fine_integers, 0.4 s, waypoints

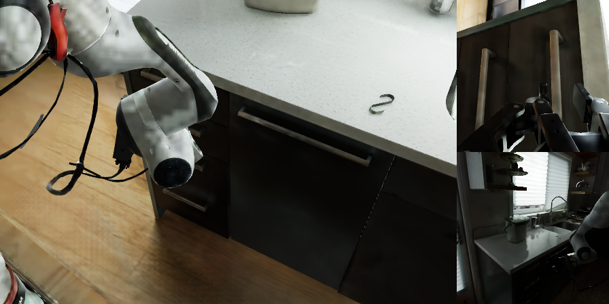R 549 100 -40, 62 69 -39, 47 7 88, 27. Camera -10 -518 783, 50 38 -78, 60 -80 0
54906,10026,-3993,12124,21172,15833,2723

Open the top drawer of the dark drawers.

59456,10696,-5239,12581,21436,15584,2646
